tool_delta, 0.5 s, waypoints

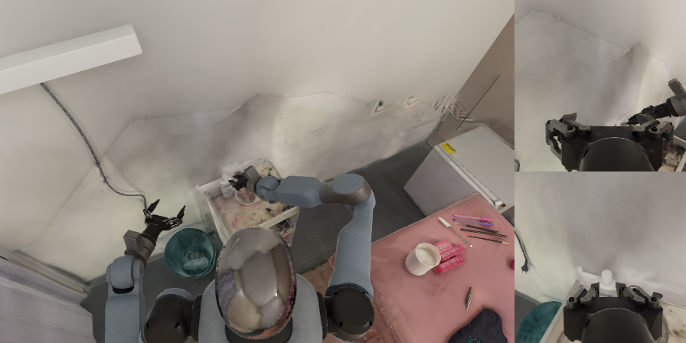R -146 1175 741, -58 61 54, 68 0 74, 29. L -336 971 513, 26 27 93, 96 -3 -26, 103. Camera 1398, -2 83 55, 100 2 0

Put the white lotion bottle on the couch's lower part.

R499501576500500500516
